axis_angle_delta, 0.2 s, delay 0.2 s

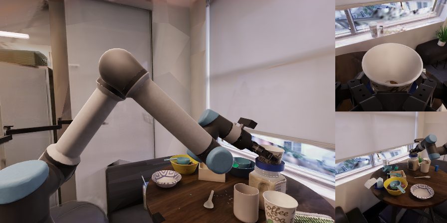R 789 -164 196, 76 -37 -53, -44 -90 0, 80. Camera 163 -551 414, 44 89 -6, 90 -44 -1

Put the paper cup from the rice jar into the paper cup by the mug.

position: -0.1 0.0 6.1; rotation: -0.39 -0.92 -0.07 0.2
